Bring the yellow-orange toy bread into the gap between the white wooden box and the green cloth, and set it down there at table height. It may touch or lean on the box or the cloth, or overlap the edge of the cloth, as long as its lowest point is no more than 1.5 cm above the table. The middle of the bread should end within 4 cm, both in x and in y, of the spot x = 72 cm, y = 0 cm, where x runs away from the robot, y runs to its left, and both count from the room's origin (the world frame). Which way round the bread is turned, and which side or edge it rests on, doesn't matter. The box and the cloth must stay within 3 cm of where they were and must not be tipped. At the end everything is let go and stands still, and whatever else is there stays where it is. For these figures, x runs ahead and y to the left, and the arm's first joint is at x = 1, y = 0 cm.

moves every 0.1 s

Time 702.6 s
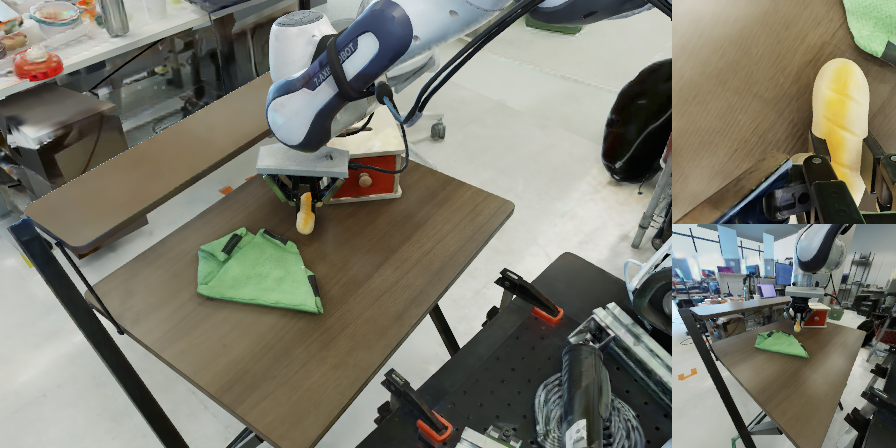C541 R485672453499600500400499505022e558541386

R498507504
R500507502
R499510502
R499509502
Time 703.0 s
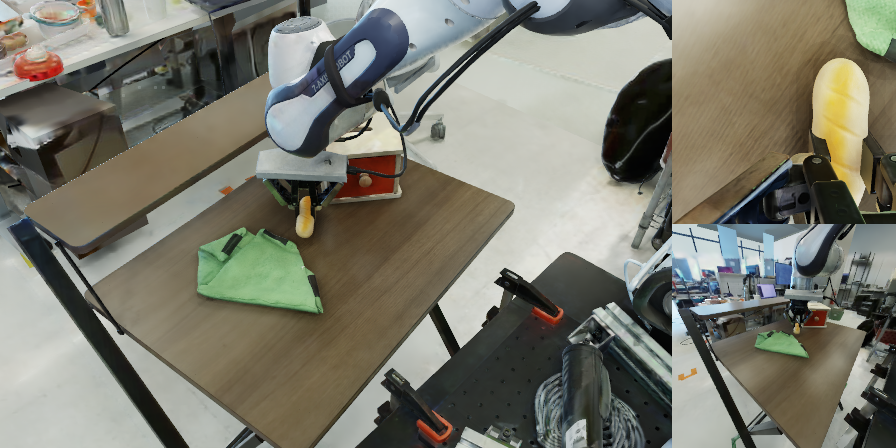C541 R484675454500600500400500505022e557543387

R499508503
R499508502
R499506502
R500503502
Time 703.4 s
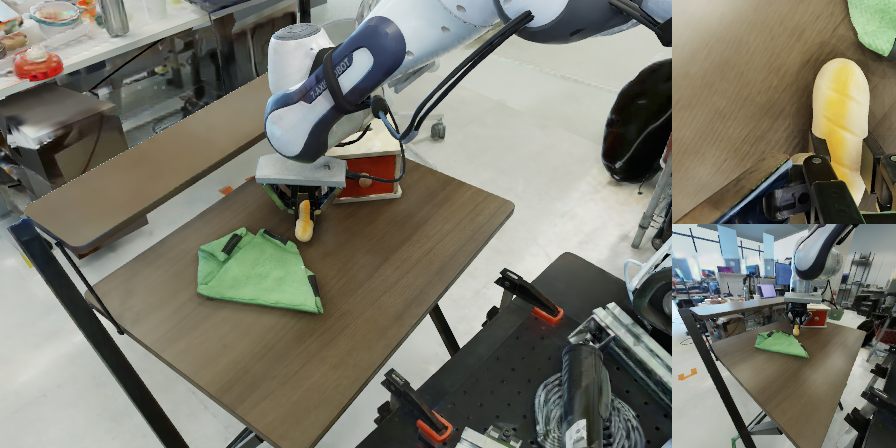C541 R484677454500600500400500505022e556545387

hold
hold
hold
hold
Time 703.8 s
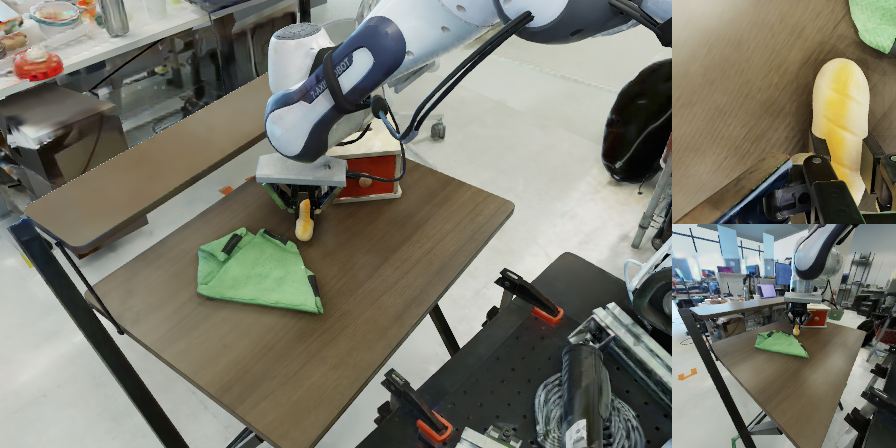C541 R484677455500600500400500505022e556545387

R500500500500500499532
R500500500500500499532
R499500500500500500532
R500500501500500500522
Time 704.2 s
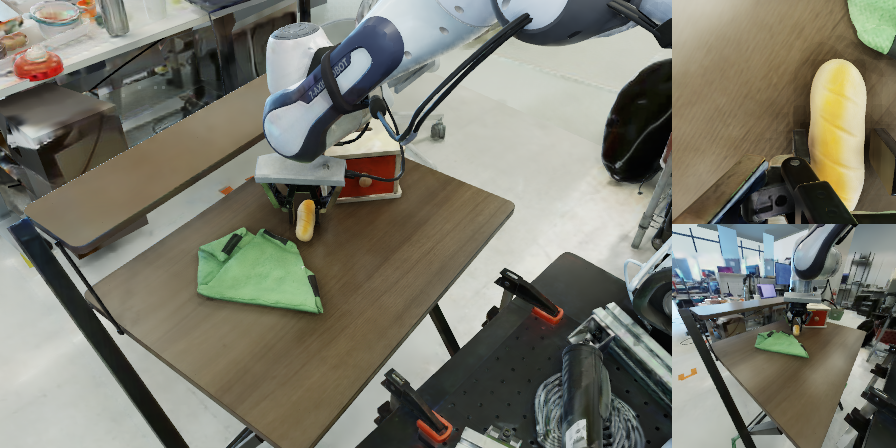C541 R484677455500600500400500505046e556545387

R501490500500500500513
R500480499
R501464497500500500508
R502456494500500500508
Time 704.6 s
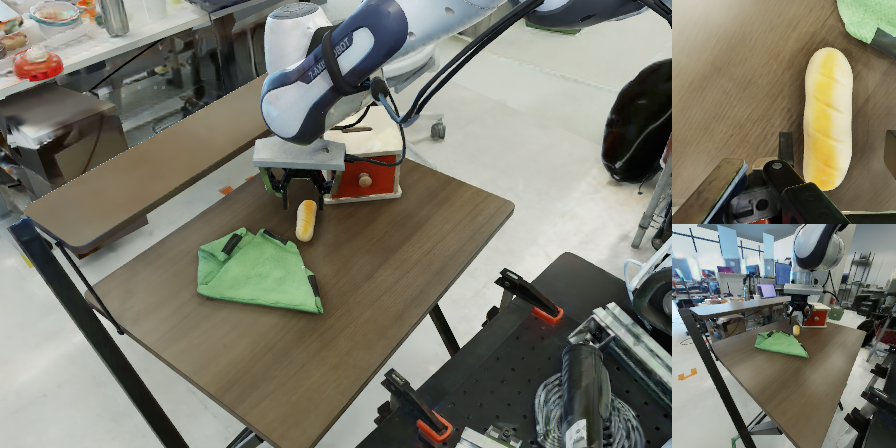C541 R484667455500600501400500505060e557539385

R505453491500500500524
R507454488499500500518
R507465488499500500522
R506473489499500500513
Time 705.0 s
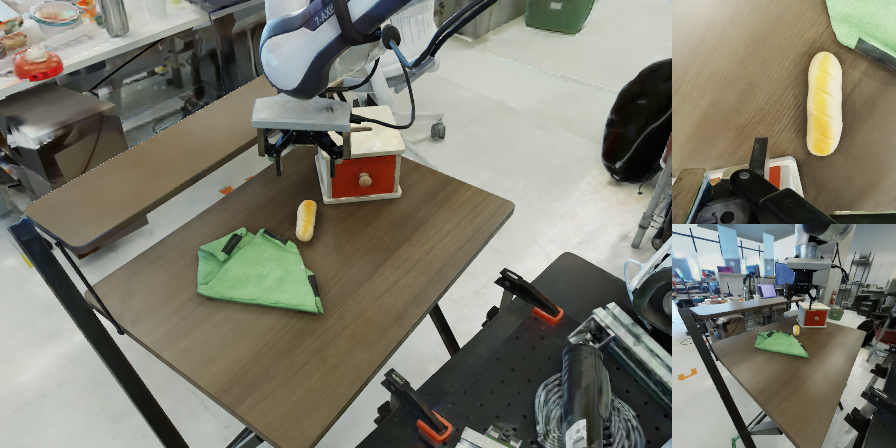C541 R486650452500600500400500506086e562528379

R503489493500500500505
R502497496
R501501498
hold
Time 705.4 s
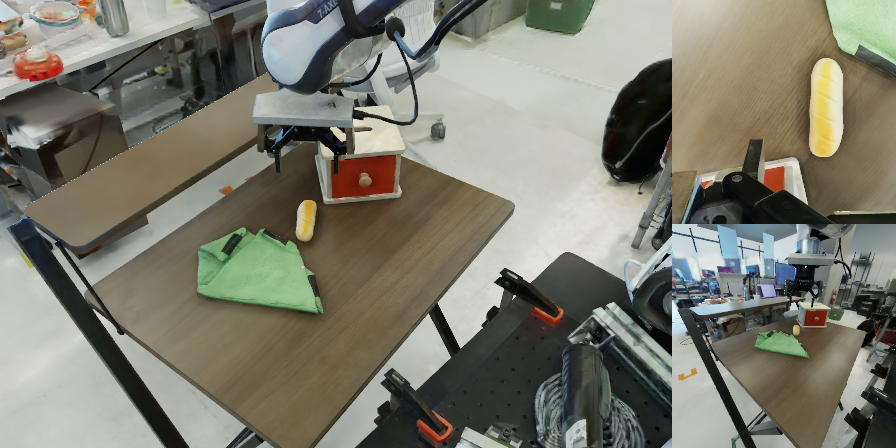C541 R486648450500600500400500505088e563525378

hold
hold
hold
hold
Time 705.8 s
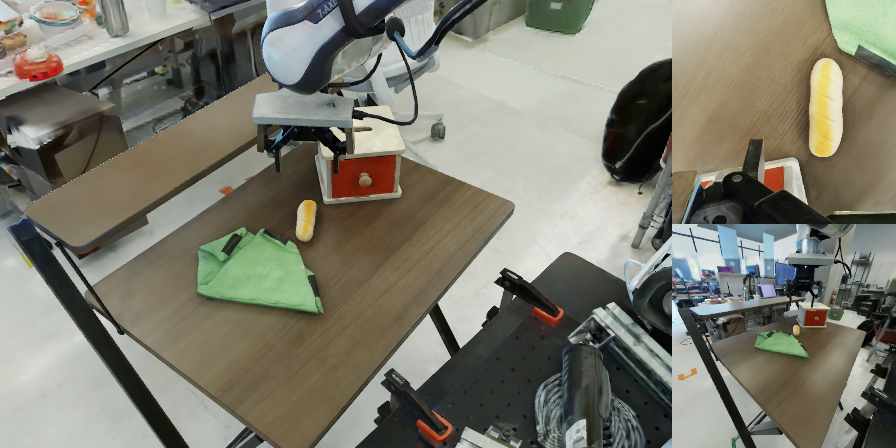C541 R486648450500600500400500506088e563525378

hold
hold
hold
hold
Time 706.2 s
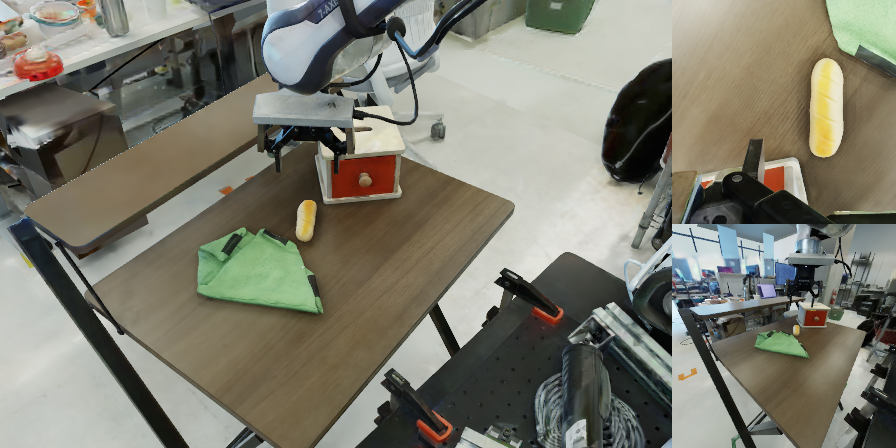C541 R487648450500600500400500506088e563525378

hold
hold
hold
hold
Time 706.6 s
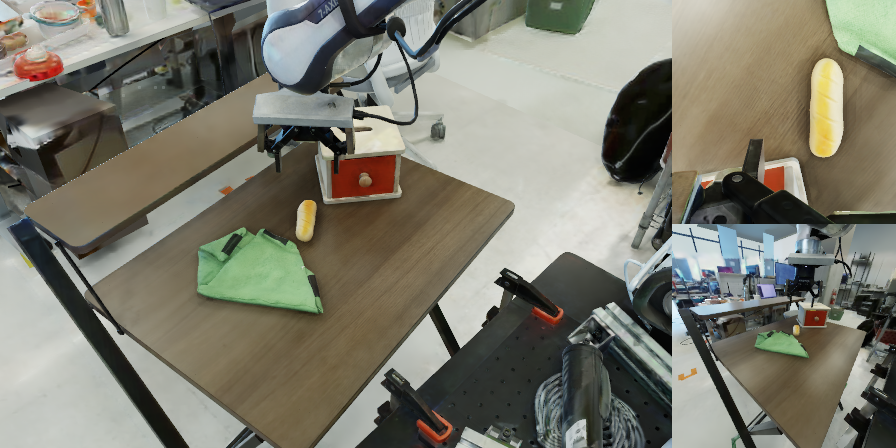C541 R487648450500600500400500506088e563525378

done
